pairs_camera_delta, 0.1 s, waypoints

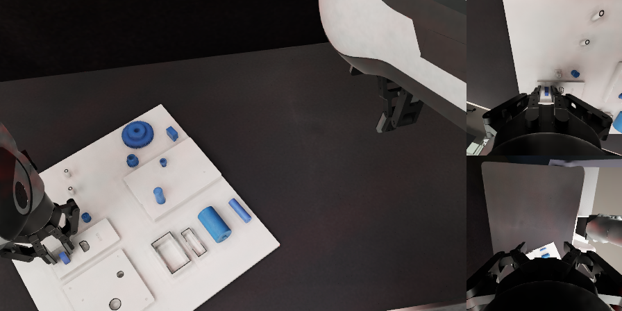R 176 -74 609, 1 50 87, 23 84 -49, 85. L -292 157 797, 11 63 77, 80 -51 31, 23. Camera 797, 0 -52 -85

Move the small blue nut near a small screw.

L: position x=+12 y=-15 z=-26 rotation rx=-0.3 ry=+0.1 rz=-0.4 grip=-1
